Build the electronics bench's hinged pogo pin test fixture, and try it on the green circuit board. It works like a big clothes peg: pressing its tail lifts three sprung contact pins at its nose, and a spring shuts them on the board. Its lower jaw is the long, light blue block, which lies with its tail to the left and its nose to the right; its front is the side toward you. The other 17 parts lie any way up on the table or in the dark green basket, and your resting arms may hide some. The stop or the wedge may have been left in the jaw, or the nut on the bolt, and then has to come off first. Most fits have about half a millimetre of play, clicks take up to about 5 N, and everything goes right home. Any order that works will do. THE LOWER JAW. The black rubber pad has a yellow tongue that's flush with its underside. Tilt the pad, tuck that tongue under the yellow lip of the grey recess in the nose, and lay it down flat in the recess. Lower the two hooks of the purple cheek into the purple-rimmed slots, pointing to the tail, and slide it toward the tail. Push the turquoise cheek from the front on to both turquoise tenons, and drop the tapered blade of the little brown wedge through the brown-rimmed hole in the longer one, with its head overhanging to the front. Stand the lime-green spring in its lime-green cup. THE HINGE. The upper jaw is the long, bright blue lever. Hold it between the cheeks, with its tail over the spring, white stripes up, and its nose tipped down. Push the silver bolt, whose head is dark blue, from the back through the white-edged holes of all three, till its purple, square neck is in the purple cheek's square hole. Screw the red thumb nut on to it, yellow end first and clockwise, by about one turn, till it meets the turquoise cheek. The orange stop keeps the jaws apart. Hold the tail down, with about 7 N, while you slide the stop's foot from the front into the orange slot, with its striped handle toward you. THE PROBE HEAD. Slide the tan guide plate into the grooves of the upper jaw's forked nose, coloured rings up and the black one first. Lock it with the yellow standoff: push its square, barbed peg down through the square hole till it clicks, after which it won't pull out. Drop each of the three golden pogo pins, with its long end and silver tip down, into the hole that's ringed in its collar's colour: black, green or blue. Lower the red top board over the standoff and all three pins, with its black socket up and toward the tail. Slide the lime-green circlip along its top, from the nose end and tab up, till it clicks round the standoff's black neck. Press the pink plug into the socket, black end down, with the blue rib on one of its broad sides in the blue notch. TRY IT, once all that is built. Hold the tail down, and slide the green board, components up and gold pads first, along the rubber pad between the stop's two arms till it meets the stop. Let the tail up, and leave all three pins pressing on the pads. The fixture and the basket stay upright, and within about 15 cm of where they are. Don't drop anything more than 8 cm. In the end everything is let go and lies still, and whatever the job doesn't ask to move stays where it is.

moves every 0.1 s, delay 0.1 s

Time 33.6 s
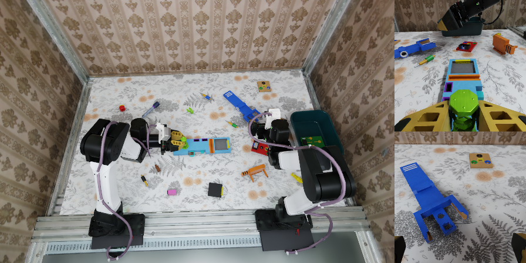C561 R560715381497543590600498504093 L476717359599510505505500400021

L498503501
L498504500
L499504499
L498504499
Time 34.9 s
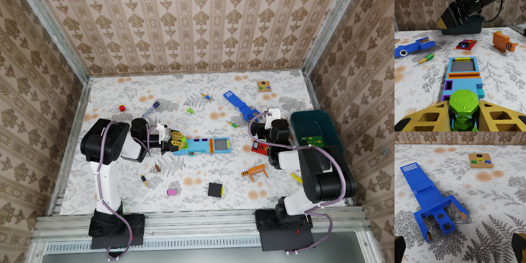C561 R560715381497543590600498504093 L476718359599510505505501400021

L500503499
L500503499
L499504498
L498504498498500500490
L497504499
L497503499
L497501500
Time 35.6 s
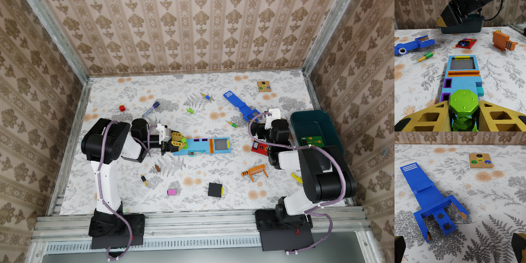C561 R560715381497543590600498504093 L476720359599511505505500400021

L497500500501500500490
L498500501
L498500502
L499500501
L500501501
L500503500
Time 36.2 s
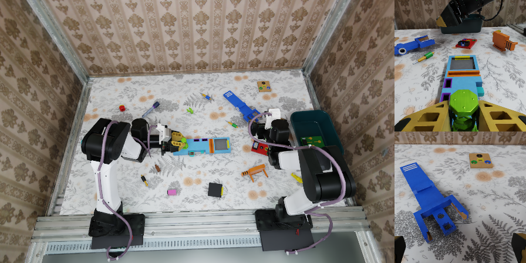C561 R560715381497543590600498504093 L476719359599510505505500400021

L499504500
L499504500
L498504500
L498506500
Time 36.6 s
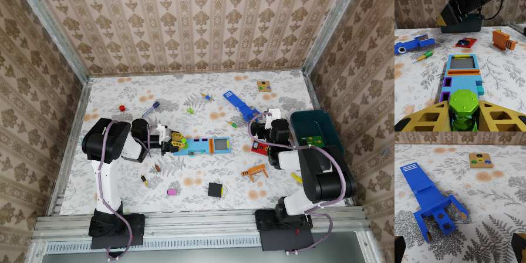C561 R560715381497543590600498504093 L476720359599510505505500400021

L498507500
L499507499
L499506500
L498505500
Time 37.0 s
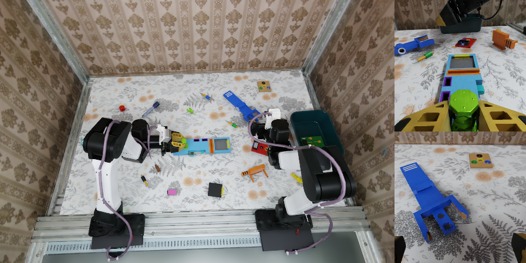C561 R560715381497543590600498504093 L476720359599510504504501400021

L498506500
L498506500
L499505499
L499505499
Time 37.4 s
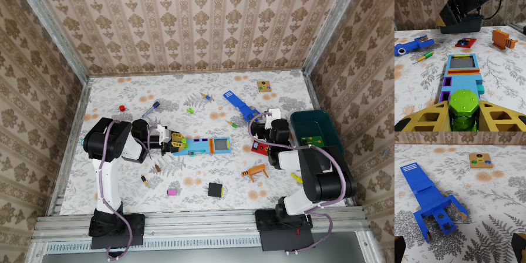C561 R560715381497543590600498504093 L476721359599510504504502400021

L499504499
L499504499
L499503499
L499503499
L499503499
L499503499
L499503499
L499503499
L499502499
L500502499
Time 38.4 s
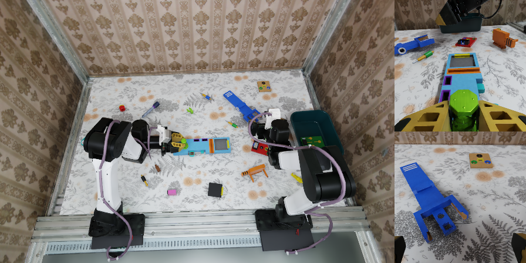C561 R560715381497543590600498504093 L476722359599510505505501400021

hold
L501498499
L501497499
L500497499
L500497499
L500497499
L500497499
L500497499
L501498500
L502499501501500500490
L502499502501499500514
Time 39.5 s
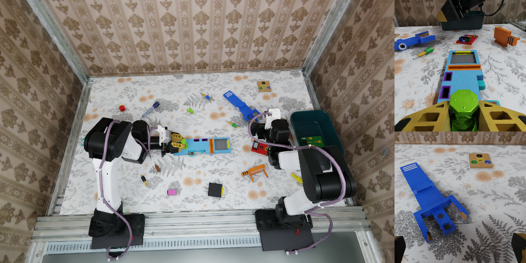C561 R560715381497543590600498504093 L476722359599511506506500400022

L501499502501499500514
L500499503501499500510
L501498504
L494499502501500500500
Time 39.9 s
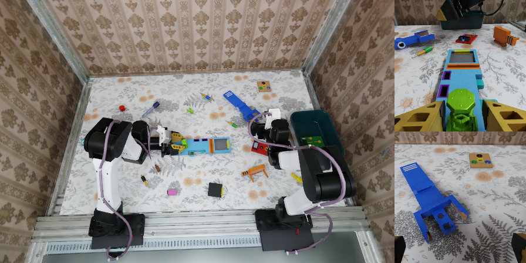C561 R560715381497543590600498504093 L475723359599511506506499400033

L489500499500501500500
L487501497499502500500
L488498497
L489493500503501499500
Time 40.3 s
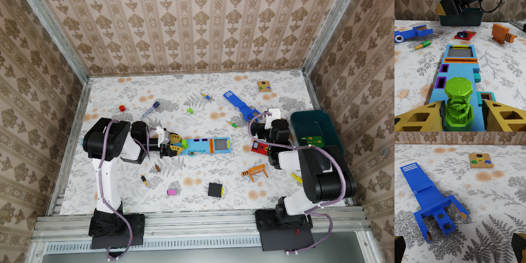C561 R560715381497543590600498504093 L473725358599513505506493400033

L491490501505501499500
L490488503506500499500
L490486504506500499500
L490485505507500498500
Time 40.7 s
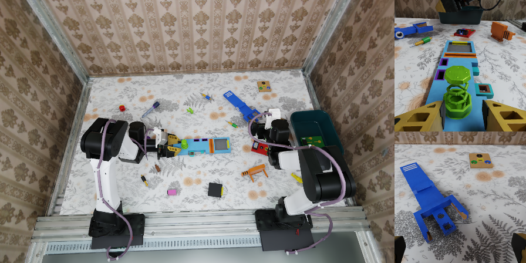C561 R560715381497543590600498504093 L470726358599513505506493400033

L491483505508500498500
L494483504508501498500
L496484503508501498500
L498484503507501498500
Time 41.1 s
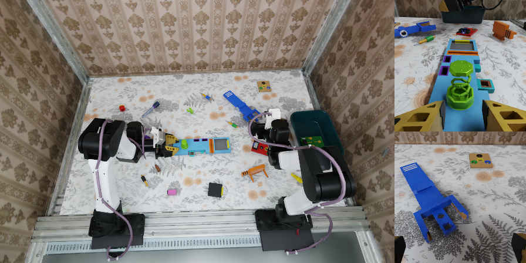C561 R560715381497543590600498504093 L469726358599513506507494400033

L498484503507501498500
L498484504507501498500
L498484504507501498500
L498486503506501498500
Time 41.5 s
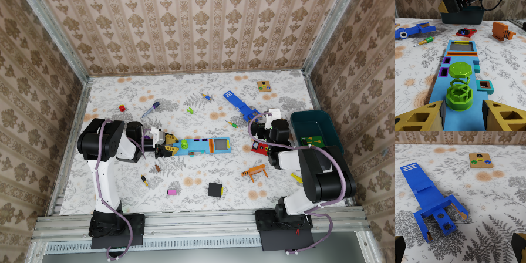C561 R560715381497543590600498504093 L468724358599512506507496400033

L499491503505501499500
L500496502503501499500
L500498502
L500499502
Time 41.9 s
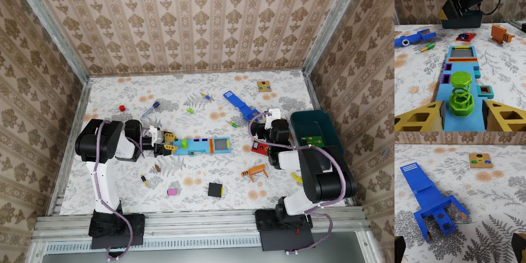C561 R560715381497543590600498504093 L468722358599511505506499400033

L500499503
L501499503
L501499503
L501499503
L500500502
hold
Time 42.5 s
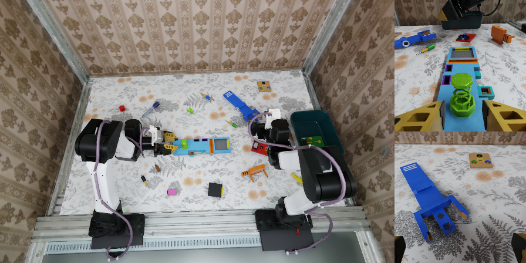C561 R560715381497543590600498504093 L468722359599511505505500400033

hold
hold
L498503492494500503540
L496505484487501505540
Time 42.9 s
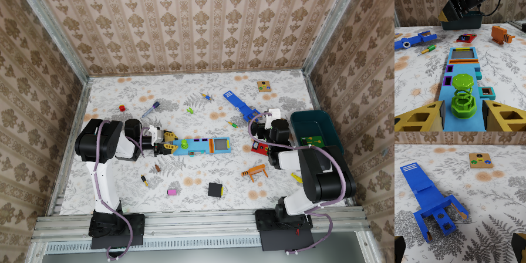C561 R560715381497543590600498504093 L468722359599511505505500400052

L494500481488501506524
L493497481490501506500
L494496480493501508500
L496498479494501509500
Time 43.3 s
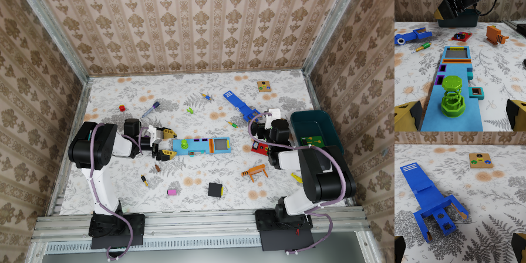C561 R560715381497543590600498504093 L467719355599515503504495400075

L500496478499501511500
L503494478503501513500
L509496472505501515500
L514500465504501516500
